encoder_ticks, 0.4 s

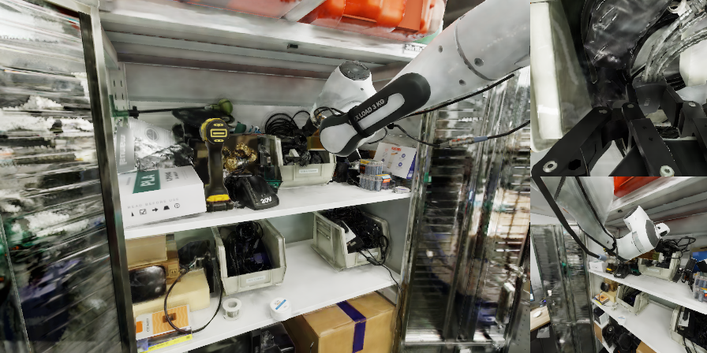R joints 1 30 -8 -83 -25 167 32, 880 -84 459, 80 -21 -57, 26 96 2, 29. Camera 158 451 541, 86 -46 -21, -47 -88 1
2058,2391,1953,1109,1762,3945,2417,29

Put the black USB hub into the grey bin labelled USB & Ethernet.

2058,2391,1954,1113,1763,3943,2416,0
